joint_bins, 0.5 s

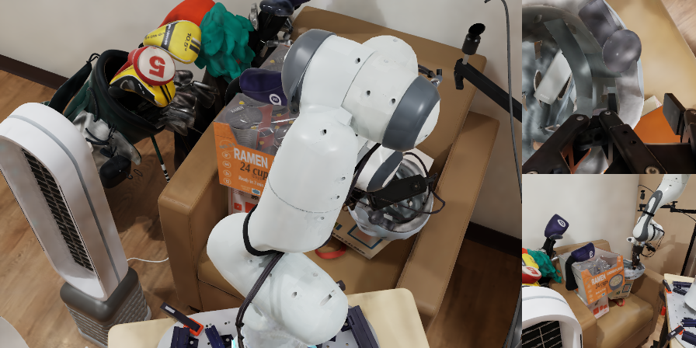R joints -53 17 12 -149 1 168 -60, 348 -269 115, 10 4 -99, -29 96 1, 47. Camera -453 88 1306, 61 -9 -79, -14 -99 0

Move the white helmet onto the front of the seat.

132 141 124 132 125 136 129 136
